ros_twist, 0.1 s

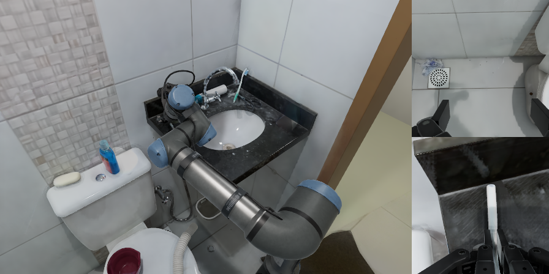R 644 -373 19, 61 -15 -78, -23 -97 0, 9. L 371 363 -70, 47 1 -88, 2 -100 0, 87. Camera -118 1 701, 60 -43 -68, -58 -81 1

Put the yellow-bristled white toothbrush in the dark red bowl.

right_twist: {linear: {x: -0.011, y: 0.010, z: 0.028}, angular: {x: 0.00, y: 0.00, z: 0.00}}
right_gripper: {position: 0.000}
left_twist: {linear: {x: 0.000, y: 0.000, z: 0.000}, angular: {x: 0.00, y: 0.00, z: 0.00}}
left_gripper: {position: 0.088}
